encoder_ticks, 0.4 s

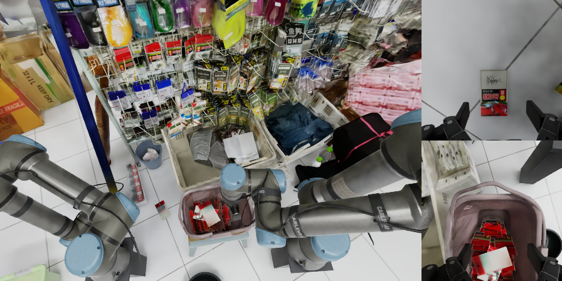R joints -6 -78 -139 -57 88 167, 173 -103 470, 2 -11 -99, -99 -13 -1, 88. L joints -30 -164 -132 25 91 -5, 278 603 62, 0 -1 -100, 90 -43 0, 88. Camera -102 4 1380, 54 -3 -84, -6 -100 0
1978,1158,462,1398,3046,3943,88,1706,180,541,2331,3080,1994,88

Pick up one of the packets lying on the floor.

1978,1159,462,1398,3046,3943,88,1710,169,550,2334,3078,2000,80
